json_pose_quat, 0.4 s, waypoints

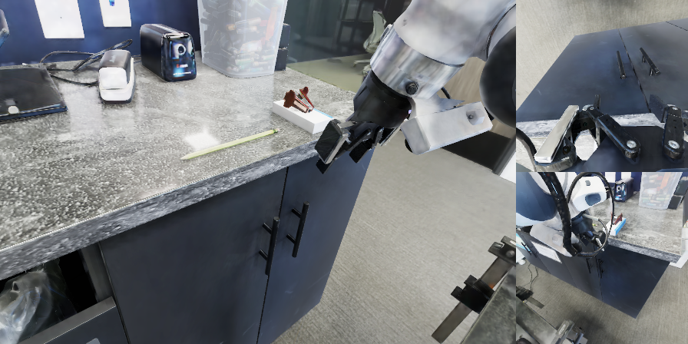R 599 -28 360, 33 -3 -94, 7 100 -1, 70. Camera 353 344 612, 64 -52 -56, -58 -81 9
{"arm": {"position": [0.599, -0.028, 0.360], "rotation": [0.168, 0.033, 0.985, -0.010], "gripper": 0.070}}

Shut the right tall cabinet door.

{"arm": {"position": [0.552, -0.005, 0.465], "rotation": [0.075, 0.043, 0.996, -0.004], "gripper": 0.085}}
